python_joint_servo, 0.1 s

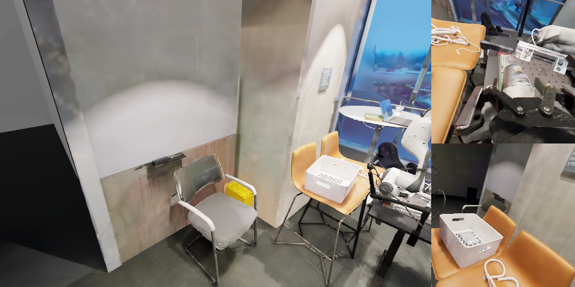R joints 29 29 10 -144 -47 112 -14, 258 38 41, -8 -86 -51, -98 -2 18, 84. Camera 144 1766 990, 69 -58 -42, -64 -76 0
arm.servo_j([0.499, 0.507, 0.172, -2.520, -0.820, 1.958, -0.250])
arm.gripper.move(0.084)

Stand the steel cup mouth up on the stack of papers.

arm.servo_j([0.496, 0.531, 0.166, -2.509, -0.825, 1.971, -0.238])
